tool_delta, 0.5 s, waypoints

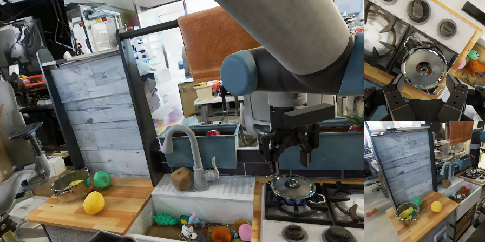R 203 308 474, 0 100 0, -98 0 -18, 68. Camera 428, -6 30 95, 98 19 0

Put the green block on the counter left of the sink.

R407712502501500495501
